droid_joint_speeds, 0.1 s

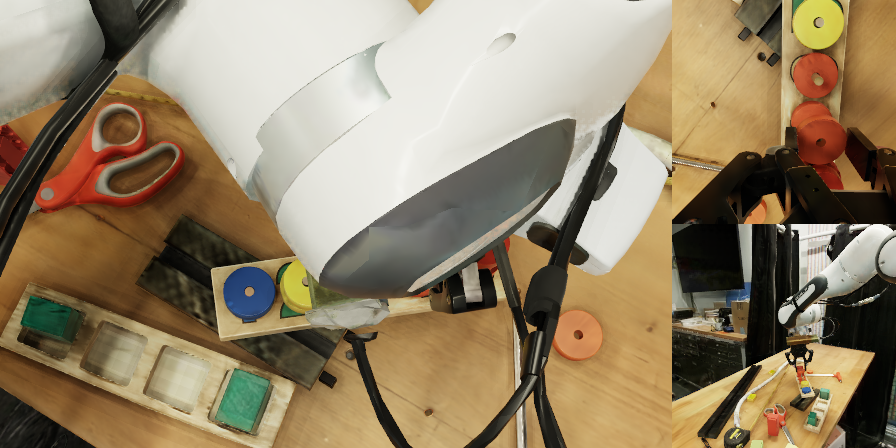R joints 10 25 -20 -101 8 118 28, 614 -85 73, -13 0 -99, 65 76 -9, 36. Camera 461 -134 677, 20 17 -96, 64 -76 0

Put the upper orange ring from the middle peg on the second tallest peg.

[0.00, 0.02, 0.00, 0.02, 0.01, 0.00, 0.00, 0.72]
